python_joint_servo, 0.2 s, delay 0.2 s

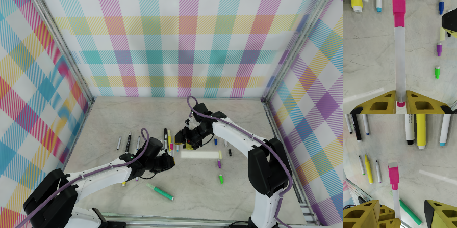R joints 28 111 88 -47 -36 35, 338 -15 131, -4 64 -77, -2 -77 -64, 43. L joints -42 84 44 -10 12 -54, 257 29 104, 33 -58 -74, 3 -78 62, 9. Camera -80 4 868, 63 3 -77, 3 -100 -2
right.servo_j([0.496, 1.943, 1.527, -0.815, -0.625, 0.611])
right.gripper.move(0.043)
left.servo_j([-0.733, 1.458, 0.775, -0.166, 0.207, -0.949])
left.gripper.move(0.009)

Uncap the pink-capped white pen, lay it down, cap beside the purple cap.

right.servo_j([0.501, 1.958, 1.547, -0.774, -0.630, 0.631])
left.servo_j([-0.722, 1.446, 0.743, -0.103, 0.241, -0.947])
left.gripper.move(0.000)
